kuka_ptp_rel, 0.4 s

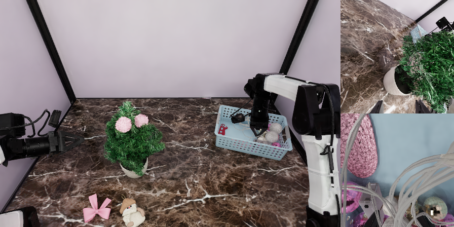R joints 11 132 113 -76 9 -63, 423 -375 55, -9 -16 -98, 94 -34 -3, 48. L joints 16 59 33 -25 62 -3, 258 318 175, 52 -77 -38, -35 -59 72, 35. Camera -179 0 668, 76 1 -65, 1 -100 -1

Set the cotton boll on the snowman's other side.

R: PTP_REL {A1 -1.22, A2 -1.33, A3 -5.46, A4 3.72, A5 -0.08, A6 -1.27}
R: GRIP(48.5)
L: GRIP(35.9)
